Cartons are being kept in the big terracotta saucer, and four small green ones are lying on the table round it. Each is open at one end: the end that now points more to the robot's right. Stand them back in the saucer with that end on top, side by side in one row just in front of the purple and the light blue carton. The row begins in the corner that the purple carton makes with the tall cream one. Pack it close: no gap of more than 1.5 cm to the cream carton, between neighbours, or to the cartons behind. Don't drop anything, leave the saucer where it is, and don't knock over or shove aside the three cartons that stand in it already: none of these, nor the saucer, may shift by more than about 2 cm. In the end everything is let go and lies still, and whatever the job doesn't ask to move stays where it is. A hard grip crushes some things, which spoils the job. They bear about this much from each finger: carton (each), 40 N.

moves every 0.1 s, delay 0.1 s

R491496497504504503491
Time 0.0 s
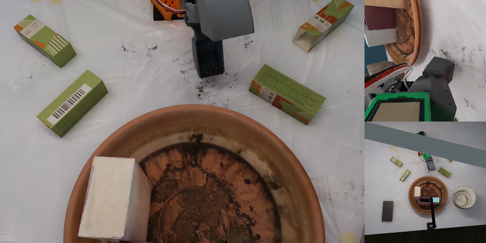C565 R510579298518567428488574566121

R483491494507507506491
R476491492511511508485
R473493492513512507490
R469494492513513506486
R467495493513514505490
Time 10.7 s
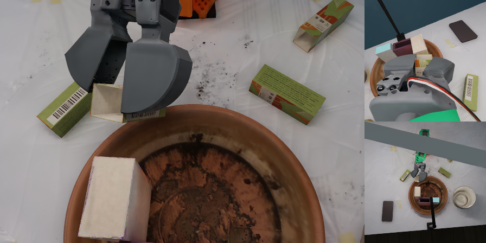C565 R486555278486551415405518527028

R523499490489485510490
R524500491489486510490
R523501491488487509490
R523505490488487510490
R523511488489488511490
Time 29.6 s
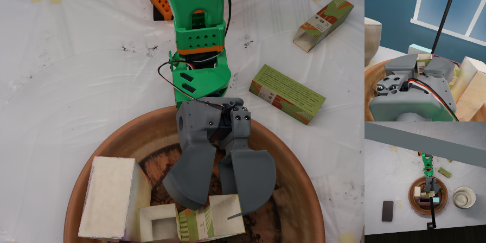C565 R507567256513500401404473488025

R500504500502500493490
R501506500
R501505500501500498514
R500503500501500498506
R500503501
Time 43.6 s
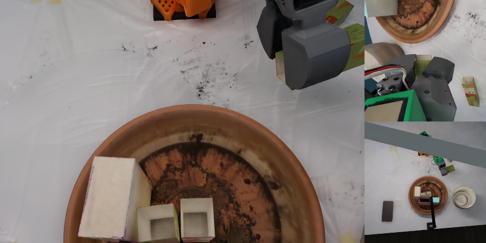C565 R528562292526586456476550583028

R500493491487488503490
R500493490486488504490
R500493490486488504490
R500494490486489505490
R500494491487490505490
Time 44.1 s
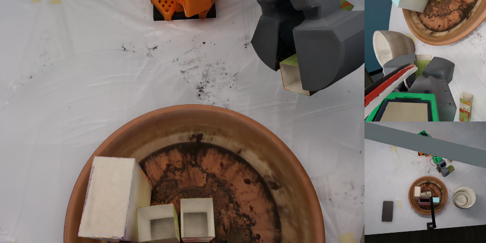C565 R528558287531576443454565561028

R499495491487490506490
R499495491486490506490
R499496491486491506490
R499495490486491506490
R499496490486492507490
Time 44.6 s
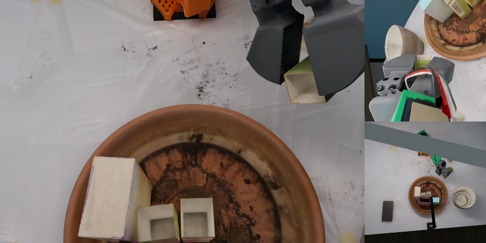C565 R527555282535565432436569534028

R499497491486492507490
R499498491486493508490
R499497491486493508490
R499498491486494508490
R498498491486494509490
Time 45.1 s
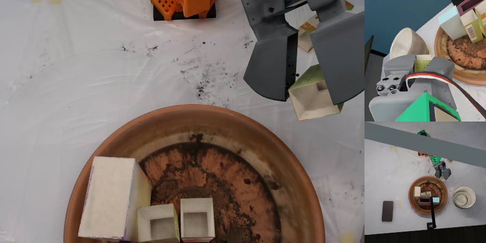C565 R527553277537552423423563506028

R498499491486494510490
R498500490486495510490
R498502490486495510490
R498504491487496511490
R498508491488496511490
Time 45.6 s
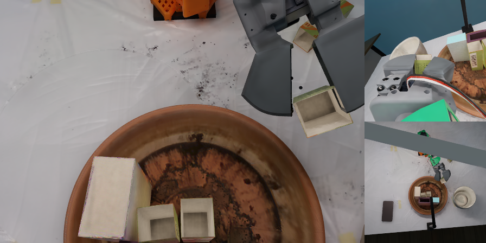C565 R526550273537535414413546481028

R498510490489497512490
R498514490490498513490
R498515490490498513490
R498517490491499514490
R497519490491499515490
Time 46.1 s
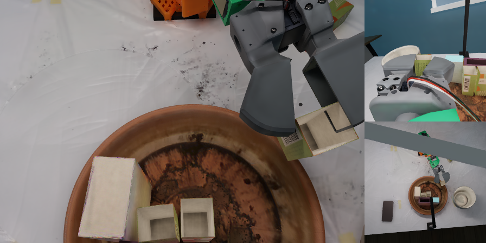C565 R525549268536518408407519468028

R497521490491500515490
R497522490491500514490
R497525491492501514490
R498526493494501513490
R498522495497501510490
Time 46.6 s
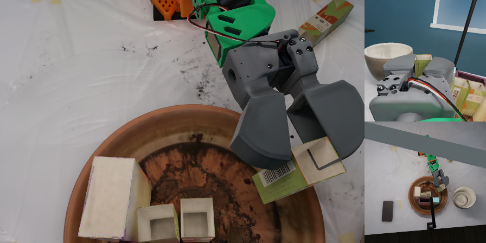C565 R523554263533505406406488467028

R498520496499501507490
R499516496499501506490
R499516497499501506490
R499515497498501505490
R499516496499501506490
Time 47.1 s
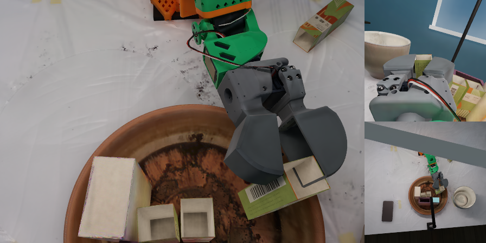C565 R522559261532502405408475469028

R499514497500501505490
R499512499
R500510500
R500508500
R500508500
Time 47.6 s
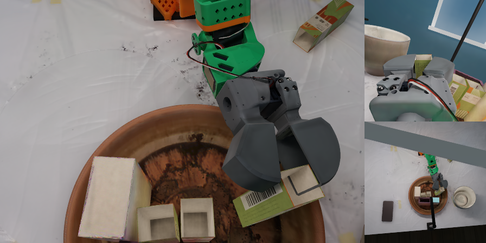C565 R522561260531501405409470470028

R500508500
R500508500
R500506500
R500503500
hold
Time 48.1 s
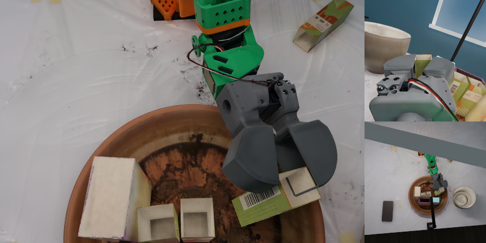C565 R522563260531503405409470470028

hold
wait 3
R498503497500501499490
R496505493500502499490
R495507490500503496490
R494508489501503494490
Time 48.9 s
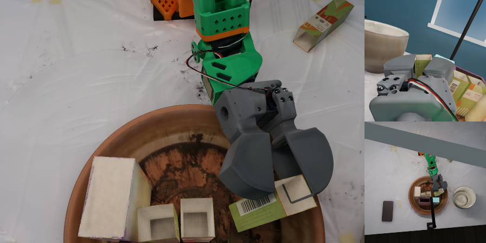C565 R521564259529502404409470472028

R495507492502502495490
R496504496501502497490
R498505498
R499507499
R500505500501500499514
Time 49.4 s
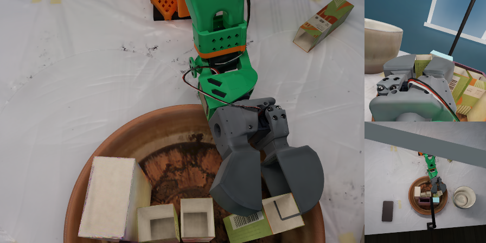C565 R519567256526501404407474474028

R500503500501500499506
R500502500
R500503501
R500503501
R500503501
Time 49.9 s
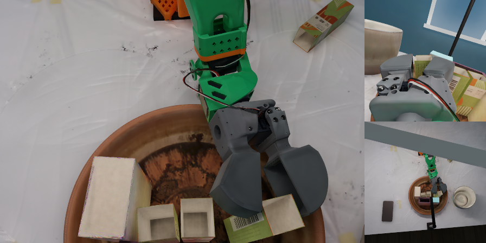C565 R519567255526499404407474475034

R500503501
R498502502503500494500
R495502503504501489500
R495500504504501488500
R495498503504501488500
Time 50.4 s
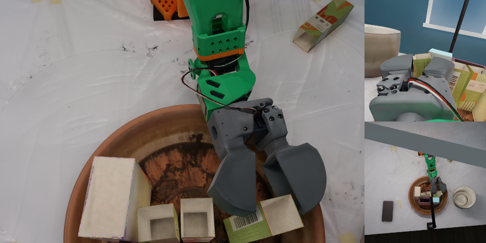C565 R518568256526500403404485475034

R494496502503502487500
R493494502502502487500
R496491501499501492500
R499489500496500497500
R500488499496500499500
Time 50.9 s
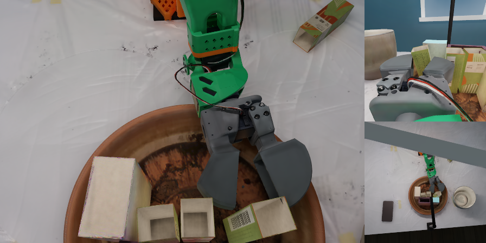C565 R516571257523504403403504477034

R500489499497500499500
R500490499497500499500
R500489499496500499500
R500493500
R500496500
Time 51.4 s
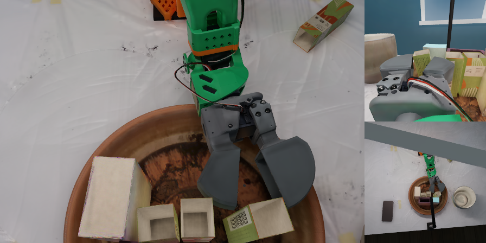C565 R516569257523501403403504477034

hold
hold
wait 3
R499499505500500500507
R498498511500500500507
R502494512505498495505
